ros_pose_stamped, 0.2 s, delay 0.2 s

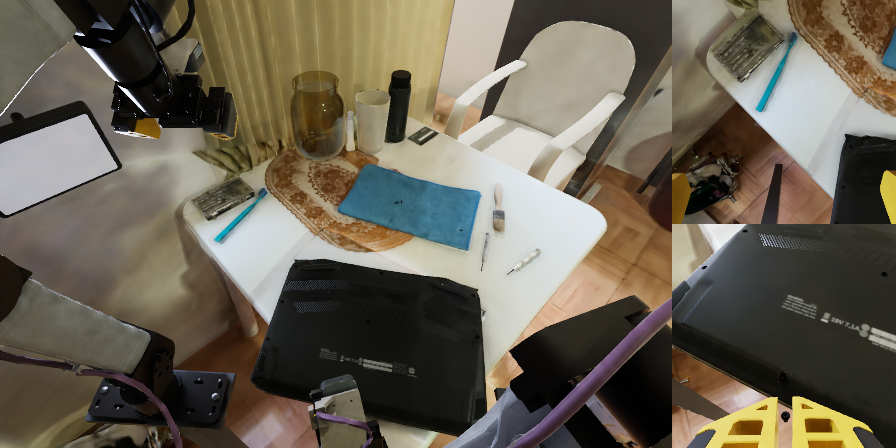R -16 40 52, 81 26 -52, 31 -95 1, 3. L 275 260 314, 45 2 -89, 2 -100 -2, 93. Camera -152 12 592, 67 7 -74, 6 -100 -3
right_pose: {position: {x: -0.0158, y: 0.0395, z: 0.0525}, orientation: {x: -0.862, y: -0.138, z: -0.483, w: 0.073}}
right_gripper: {position: 0.0026}
left_pose: {position: {x: 0.2752, y: 0.2601, z: 0.3137}, orientation: {x: -0.973, y: -0.007, z: -0.230, w: 0.010}}
left_gripper: {position: 0.0929}

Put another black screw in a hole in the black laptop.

right_pose: {position: {x: 0.0011, y: 0.0473, z: 0.0543}, orientation: {x: -0.865, y: -0.129, z: -0.478, w: 0.079}}
right_gripper: {position: 0.0000}
left_pose: {position: {x: 0.2750, y: 0.2602, z: 0.3137}, orientation: {x: -0.973, y: -0.007, z: -0.230, w: 0.010}}
left_gripper: {position: 0.0930}
